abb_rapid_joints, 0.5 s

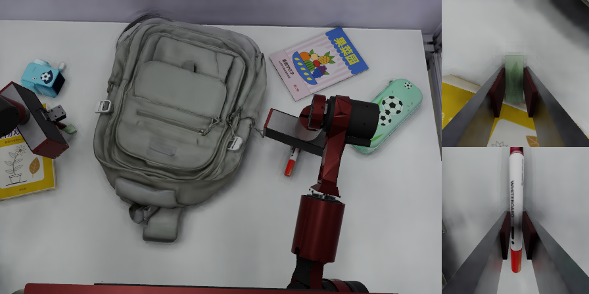R joints 118 -121 -78 -88 -37 100 10, 429 -172 27, 16 -6 -98, -34 -94 0, 14. L joints -99 -77 114 -117 -24 104 19, 448 368 23, 16 -21 -96, -79 -61 0, 20. Camera 73 -7 969, 35 1 -94, 3 -100 0
T_ROB_R: MoveAbsJ [117.8,-121.1,-78.2,-88.1,-37.0,100.0,10.1], vmax, fine, tool0;
T_ROB_R: g_MoveTo 13.8;
T_ROB_L: MoveAbsJ [-99.1,-76.5,113.7,-116.9,-23.9,104.2,19.2], vmax, fine, tool0;
T_ROB_L: g_MoveTo 20.2;

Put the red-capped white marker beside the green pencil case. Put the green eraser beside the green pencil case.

T_ROB_R: MoveAbsJ [125.0,-123.5,-79.3,-94.4,-41.7,111.9,6.0], vmax, fine, tool0;
T_ROB_R: g_MoveTo 9.0;
T_ROB_L: MoveAbsJ [-107.2,-78.0,114.9,-126.5,-28.9,116.9,12.6], vmax, fine, tool0;
T_ROB_L: g_MoveTo 14.1;
